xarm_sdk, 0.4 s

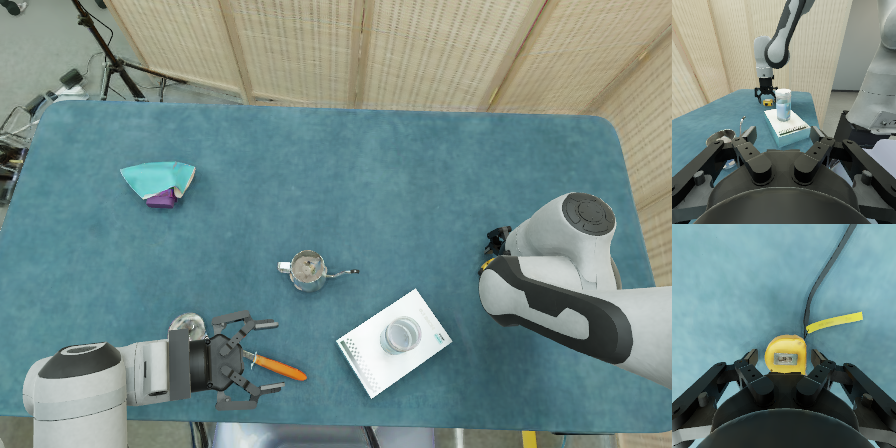R 504 -344 16, 0 -1 -100, -97 -24 0, 85. L 309 76 150, 20 -95 -25, -98 -21 0, 85. Camera 273 -3 856, 35 0 -94, 6 -100 3
right.set_servo_cartesian([504.3, -344.3, 16.4, 179.9, -0.3, -76.1])
right.set_gripper_position(845)
left.set_servo_cartesian([309.4, 75.8, 149.8, -179.9, -75.3, -78.0])
left.set_gripper_position(848)

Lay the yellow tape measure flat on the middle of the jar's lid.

right.set_servo_cartesian([504.5, -344.2, 16.5, 179.9, -0.3, -75.9])
right.set_gripper_position(446)
left.set_servo_cartesian([309.4, 75.8, 149.8, -179.8, -75.3, -78.1])
left.set_gripper_position(849)
